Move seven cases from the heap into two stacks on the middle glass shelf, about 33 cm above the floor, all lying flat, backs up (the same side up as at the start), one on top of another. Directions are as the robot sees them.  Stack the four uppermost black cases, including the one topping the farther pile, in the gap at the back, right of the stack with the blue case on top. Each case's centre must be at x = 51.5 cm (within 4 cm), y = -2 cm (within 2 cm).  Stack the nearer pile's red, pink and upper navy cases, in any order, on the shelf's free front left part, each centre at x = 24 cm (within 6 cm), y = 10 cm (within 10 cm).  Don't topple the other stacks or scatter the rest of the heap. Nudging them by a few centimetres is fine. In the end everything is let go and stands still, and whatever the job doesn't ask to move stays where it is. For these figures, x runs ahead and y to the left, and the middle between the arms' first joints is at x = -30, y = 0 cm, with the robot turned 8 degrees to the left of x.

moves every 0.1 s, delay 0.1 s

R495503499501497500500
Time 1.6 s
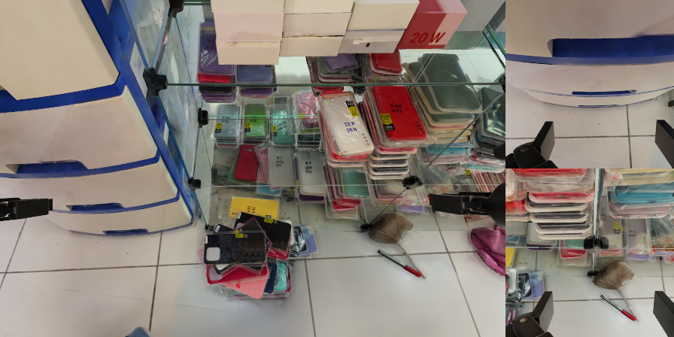C560 R594623304500587549600500501088 L398626303500589546600499503087

R491507499501495500500
R477516497503488501500
R468523496505483501500
R457530494507477501500
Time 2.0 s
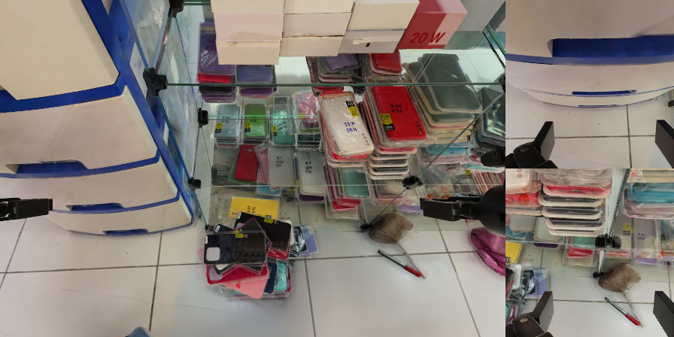C560 R589627304494586551599500511088 L398626303500589546600499503087

R454533494507475502500
R451534494506474503500
R452535494506474503500
R451534493506474503500
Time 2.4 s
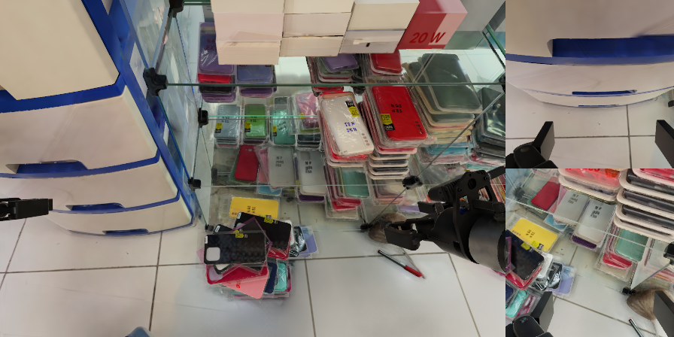C560 R572639302475581553591500542088 L398626303500589546600499503087

R451535493506474504500
R451535493506474505500
R451536493505474505500
R451535492505474505500
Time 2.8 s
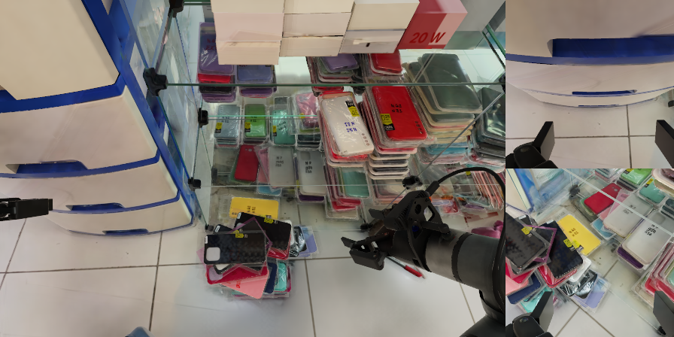C560 R553652300454575548572500569088 L398626303500589546600499503087

R451535492504474505500
R452535492503474506500
R452536492503474506500
R452536491502474507500
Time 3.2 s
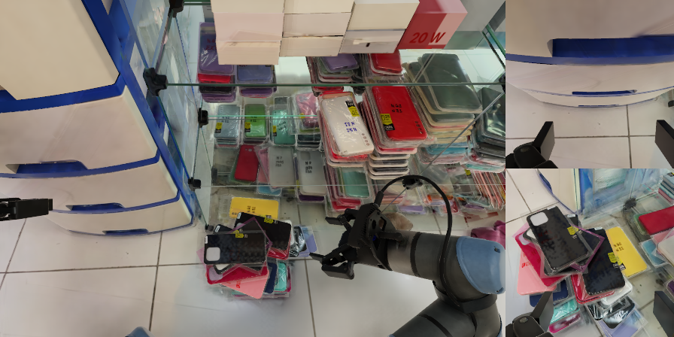C560 R535665298435569533545500589088 L398626303500589546600499503087

R451536491502474507500
R455532492501476506500
R459530493501478505500
R472520495500485504500
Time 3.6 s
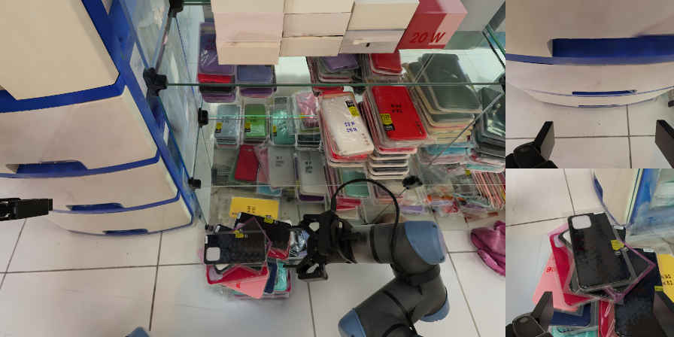C560 R518678295423562511514500599088 L398626303500589546600499503087

R481514497500490503500
R492505499500496502500
R496502500
hold
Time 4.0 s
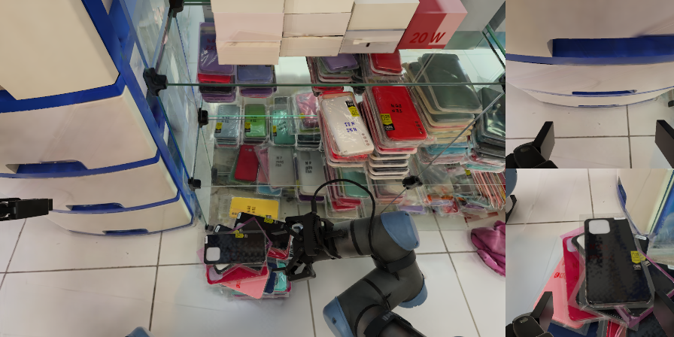C560 R511683294420560502502500600088 L398626303500589546600499503087

hold
hold
R496505504500499500500
R491511507
R484519512500497500500
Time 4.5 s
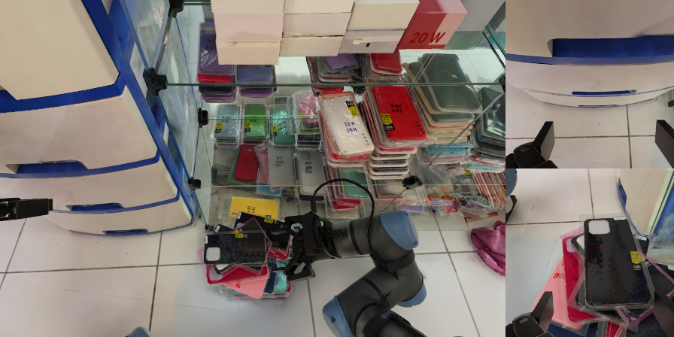C560 R510684295420560501502500600088 L398626303500589546600499503087

R481524514500496500500
R480523512500497500500
R482519506
R485513502
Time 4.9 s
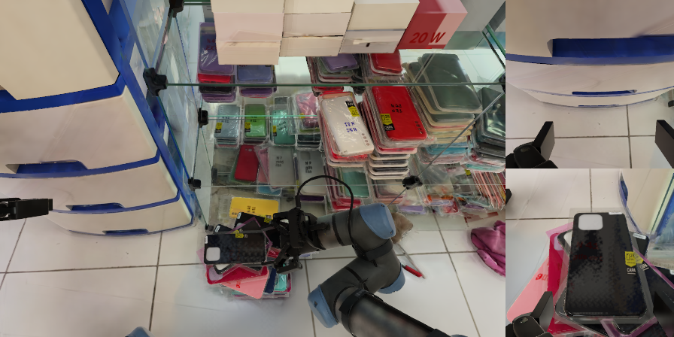C560 R504691299420560498498500600088 L398626303500589546600499503087

R487510501
R492505500
R496502500
R500500500501499500483
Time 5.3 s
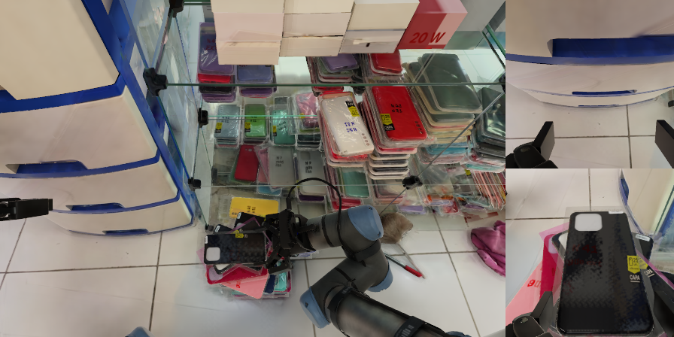C560 R500695300420560498498500600088 L398626303500589546600499503087

R500500500500499500483
R500500500500500500484
R500499500500500500491
R500500500501500500491
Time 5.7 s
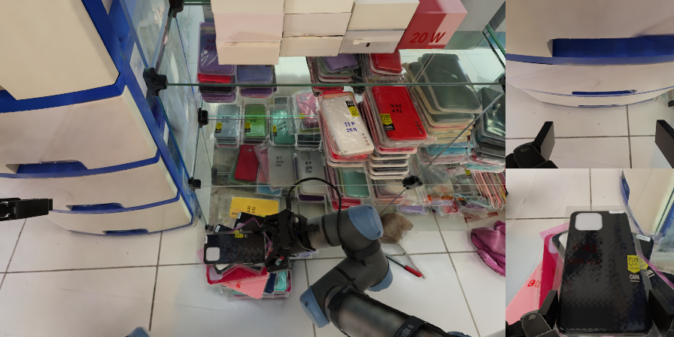C560 R500695300420560498498500600080 L398626303500589546600499503087

R500500500500499500491
hold
hold
R500493499
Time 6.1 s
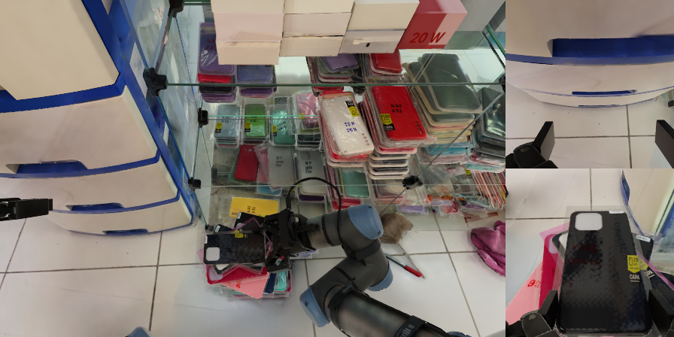C560 R500694300420560498497500600080 L398626303500589546600499503087

R500487499500501500490
R500474493500506500490
R501467488500510501490
R502454481500516501490
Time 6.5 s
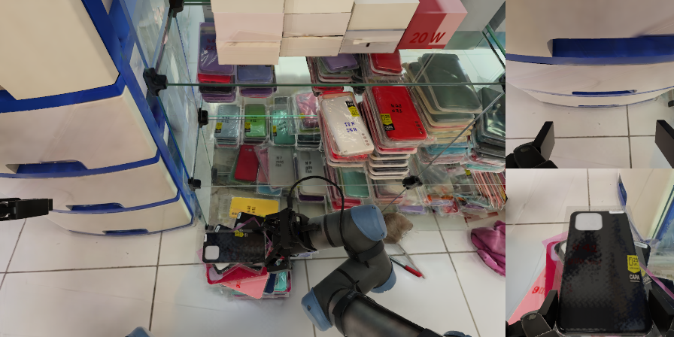C560 R500689299420560501502500600080 L398626303500589546600499503087

R503448479500519501490
R503441480501522501490
R504440484501522502490
R504439489500523501490
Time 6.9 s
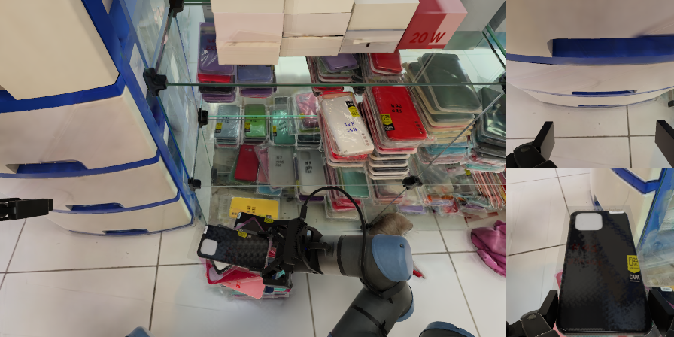C560 R501669292422559521526500597080 L398626303500589546600499503087

R504439492500523501490
R505441500500526500490
R506444507500528501490
R508455520500532501490
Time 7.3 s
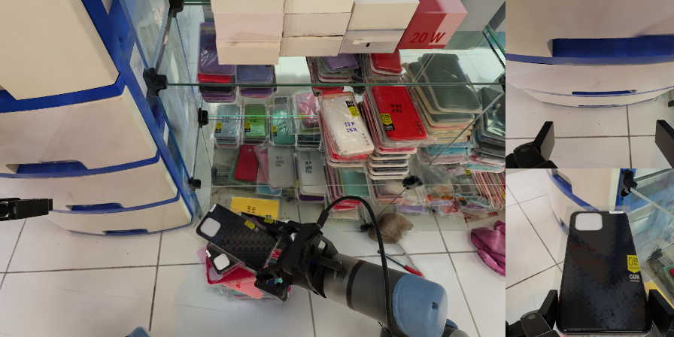C560 R503648290432558545555500583080 L398626303500589546600499503087

R509463527500533501490
R510475537500535500490
R510481540500535500490
R510490546500534499490
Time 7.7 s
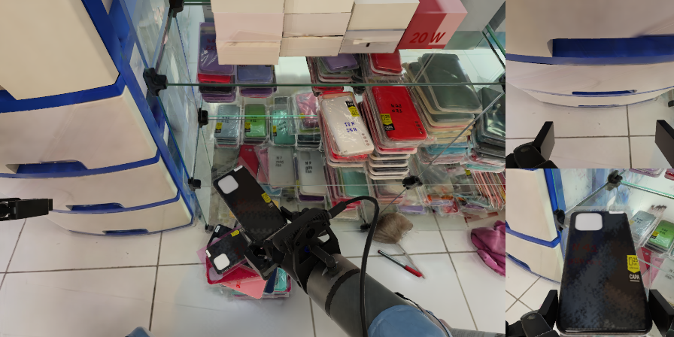C560 R506635300457558570585500552080 L398626303500589546600499503087

R511493548500532500490
R515498554500529500490
R519501556500526500490
R523503560499521499490
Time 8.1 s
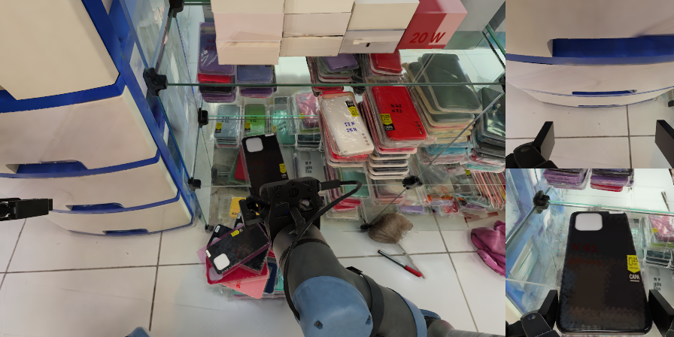C560 R512633319488558581599500515080 L398626303500589546600499503087

R525503561499517500490
R522503559499511500490
R518503555500508500490
R510502540500504499490
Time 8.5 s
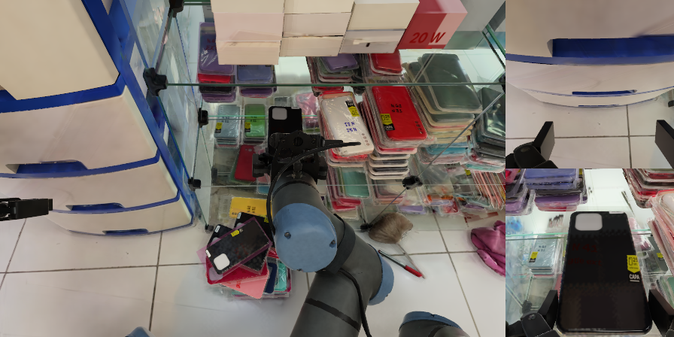C560 R521634340505558581600500494080 L398626303500589546600499503087

R505501527
R501500511
R501500505
hold
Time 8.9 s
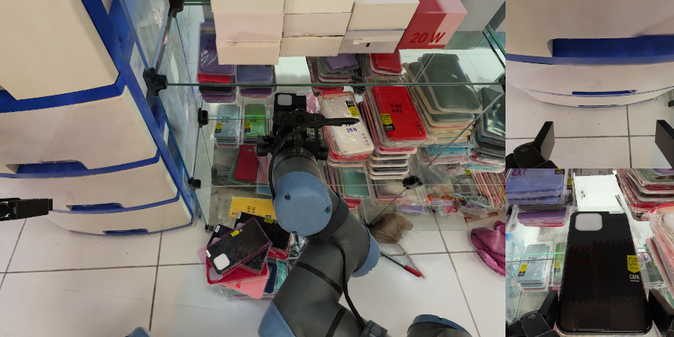C560 R523634349507558581600499492080 L398626303500589546600499503087

hold
R501502507
R502504515
R503508530
R504511539
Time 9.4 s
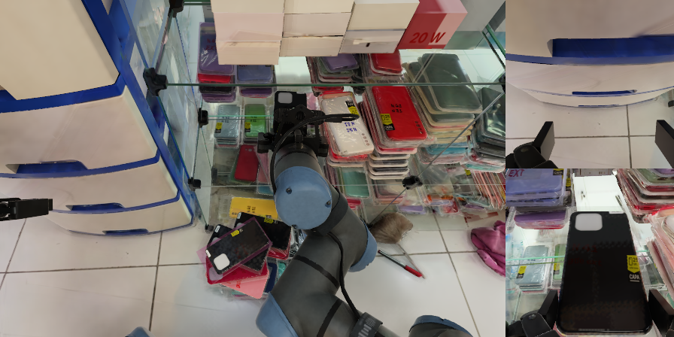C560 R524635353507558581600500492080 L398626303500589546600499503087

R504512543
R504511541
R503508538
R503507535
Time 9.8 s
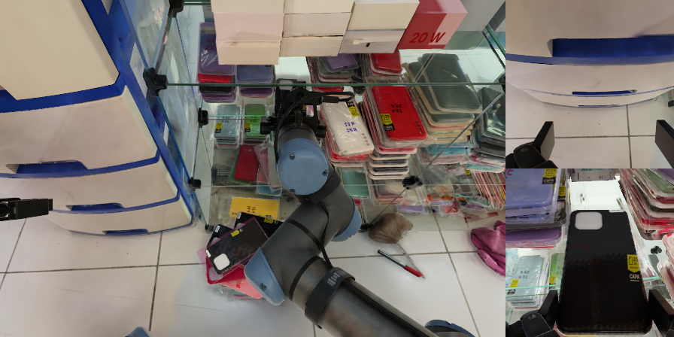C560 R525639368507558581600500492080 L398626303500589546600499503087

R502505531
R502504529
R502503528499499500490
R502503528
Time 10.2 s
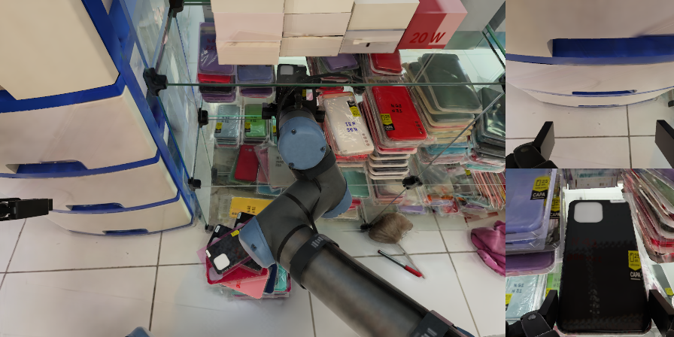C560 R527641380507558581600500492080 L398626303500589546600499503087

R502503527
R502504527500499500490
R502507520
R501509513
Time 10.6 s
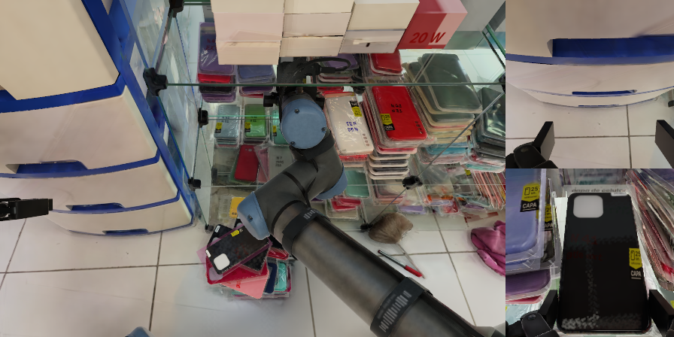C560 R528642389506559581600500493080 L398626303500589546600499503087

R500507505500500500514
R500503503500500500508
R500501501500500500508
hold
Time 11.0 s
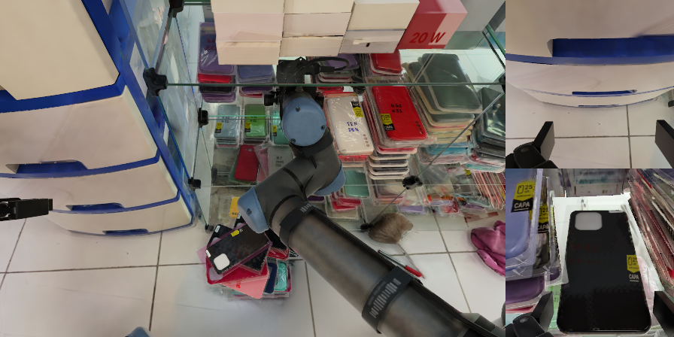C560 R528644392506558581600500493088 L398626303500589546600499503087

hold
hold
hold
R500497493
R500495486
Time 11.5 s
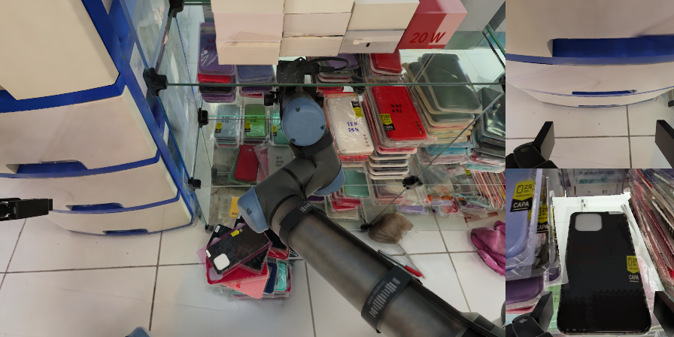C560 R528644392506558581600500493088 L398626303500589546600499503087

R498491469
R497490458
R493491441
R492494433
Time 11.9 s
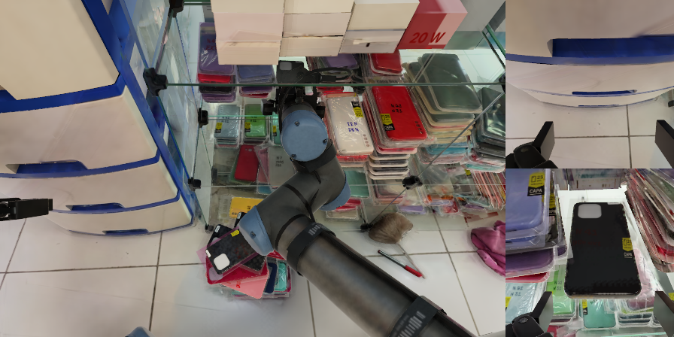C560 R527642380506559581600500493088 L398626303500589546600499503087

R490496426
R490496426
R486496428500502500500
R483496429499504500500
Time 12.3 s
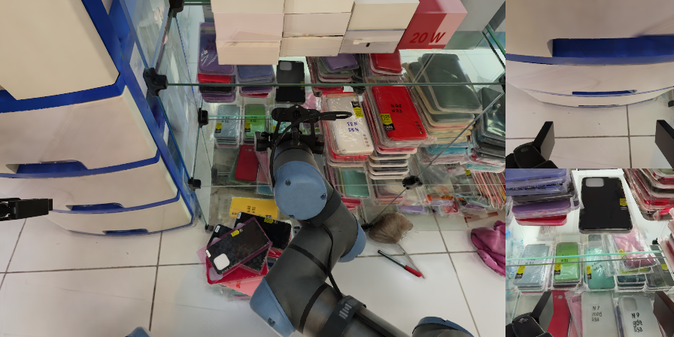C560 R522640353506559581600499493088 L398626303500589546600499503087

R476497433497508501500
R470498436496511501500
R466504441494515502500
R467509442492517502500
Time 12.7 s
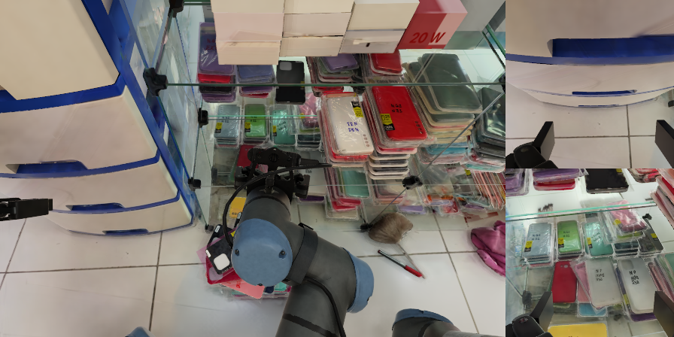C560 R512640329515562577598499482088 L398626303500589546600499503087

R468522450490520503500
R468531456489521504500
R469541466489522505500
R470544470489523506500
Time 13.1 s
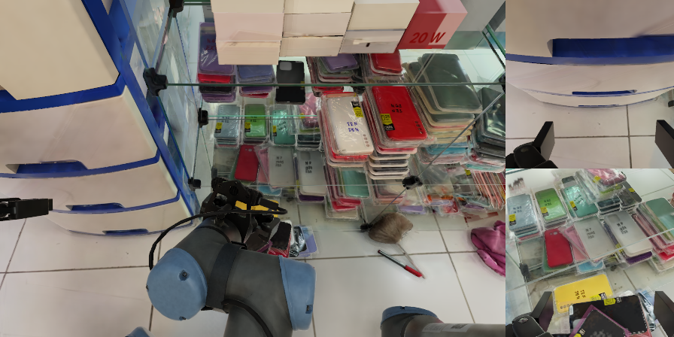C560 R499649311529572563591500458088 L398626303500589546600499503087

R471549475490523506500
R471550476490523507500
R472552478491522507500
R472553478492522508500
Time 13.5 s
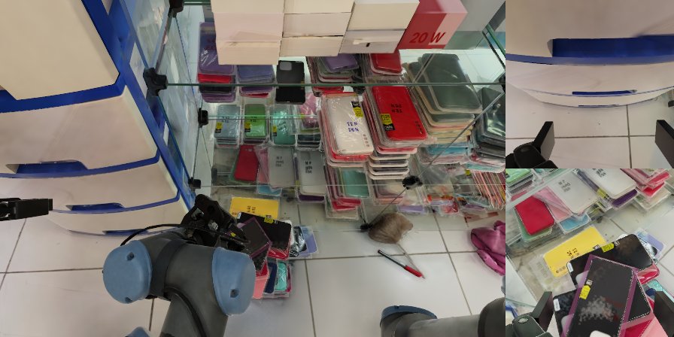C560 R488666302538582543575500433088 L398626303500589546600499503087

R475550480494520506500
R477546482495518506500
R483532488497512504500
R489522492498508503500
